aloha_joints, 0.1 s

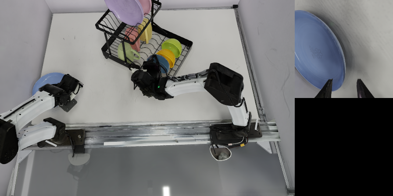R joints 69 118 73 12 76 -69, 318 -36 177, 98 -17 -13, -17 -19 -97, 7. L joints -25 59 24 -45 -25 18, 175 399 55, 33 32 -89, -59 -67 -46, 39. Camera -240 3 1009, 40 0 -92, -4 -100 -2
[-0.438, 1.024, 0.414, -0.782, -0.437, 0.320, 0.41, 1.196, 2.059, 1.268, 0.203, 1.335, -1.196, 0.08]

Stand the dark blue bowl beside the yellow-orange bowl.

[-0.383, 1.082, 0.380, -0.659, -0.418, 0.383, 0.42, 1.168, 2.087, 1.223, 0.377, 1.320, -1.277, 0.00]
